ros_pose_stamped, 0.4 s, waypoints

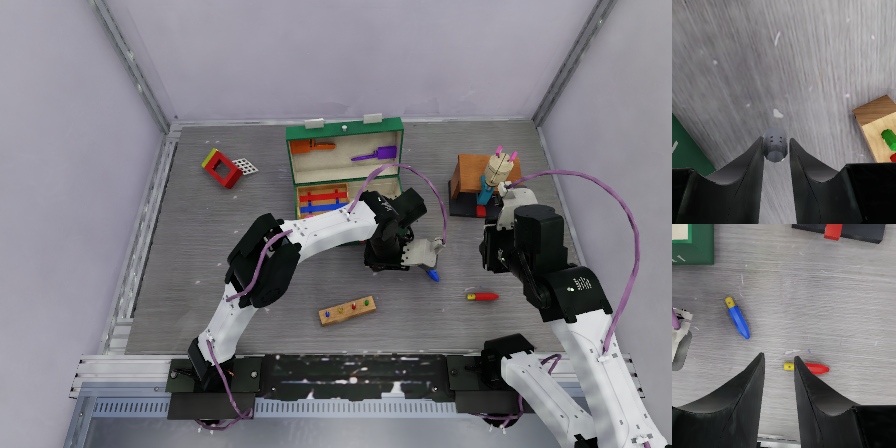R 208 -273 215, 76 7 -64, 10 -100 0, 22. L 244 -65 53, -6 -24 -97, -97 22 0, 18. Camera -159 17 955, 50 2 -87, 0 -100 -2
right_pose: {position: {x: 0.2080, y: -0.2728, z: 0.2153}, orientation: {x: -0.906, y: -0.043, z: -0.421, w: 0.021}}
right_gripper: {position: 0.0218}
left_pose: {position: {x: 0.2441, y: -0.0646, z: 0.0526}, orientation: {x: 0.618, y: -0.776, z: 0.077, w: 0.099}}
left_gripper: {position: 0.0178}

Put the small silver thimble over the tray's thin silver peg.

right_pose: {position: {x: 0.2079, y: -0.2729, z: 0.2155}, orientation: {x: -0.906, y: -0.043, z: -0.421, w: 0.021}}
right_gripper: {position: 0.0215}
left_pose: {position: {x: 0.2938, y: 0.0510, z: 0.1297}, orientation: {x: 0.634, y: -0.764, z: 0.080, w: 0.094}}
left_gripper: {position: 0.0000}
